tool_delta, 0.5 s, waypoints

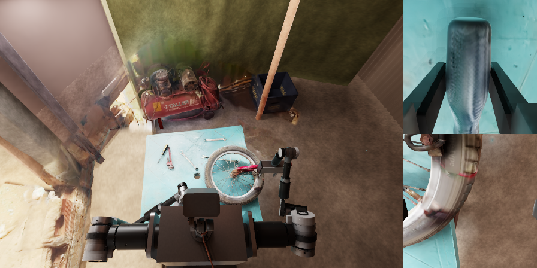R 416 1288 530, -1 100 -2, 100 1 2, 82. L -141 1399 308, -15 94 -31, -39 -34 -86, 25. Camera 1438, 0 84 55, 100 0 0

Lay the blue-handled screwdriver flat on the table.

R500500500500501500500 L501494515500501499476
